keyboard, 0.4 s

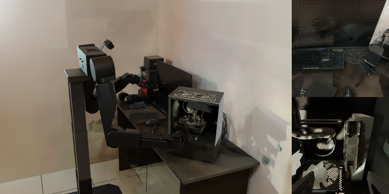R 228 739 1500, 42 -1 91, 2 100 0, 72. L 22 636 2028, 86 37 35, 37 2 -93, 99. Camera 967, 0 34 94, 100 0 0

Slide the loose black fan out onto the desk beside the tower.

R> d15 f17 w44 x1 L> x1
